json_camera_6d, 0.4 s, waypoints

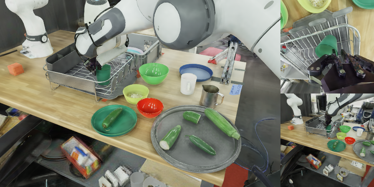R -198 -100 995, -15 61 78, -67 52 -54, 25. Camera 602, 0 -83 -56
{"arm": {"position": [-0.198, -0.100, 0.995], "rotation": [0.730, 0.596, -0.333, -0.667, 0.518, -0.536], "gripper": 0.025}}

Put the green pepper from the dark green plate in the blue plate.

{"arm": {"position": [-0.195, -0.102, 0.989], "rotation": [0.730, 0.595, -0.337, -0.667, 0.513, -0.540], "gripper": 0.030}}
